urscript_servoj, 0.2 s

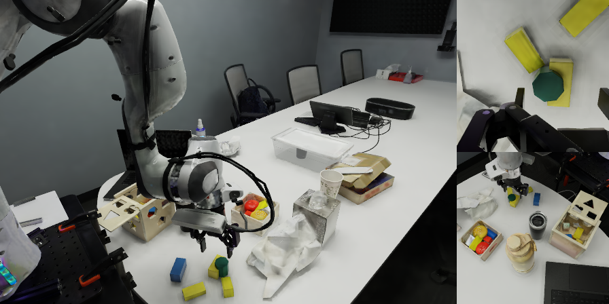R joints -27 40 1 -130 -54 167 -1, 441 -178 72, -4 -14 -99, -45 88 -11, 80. Camera 116 -632 675, 57 69 -45, 76 -65 -2
servoj([-0.4722, 0.7006, 0.0208, -2.2618, -0.9398, 2.9189, -0.0201])
rq_move(23)

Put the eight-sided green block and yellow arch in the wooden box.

servoj([-0.5238, 0.7402, 0.0628, -2.2181, -0.9077, 2.9062, -0.0915])
rq_move(25)
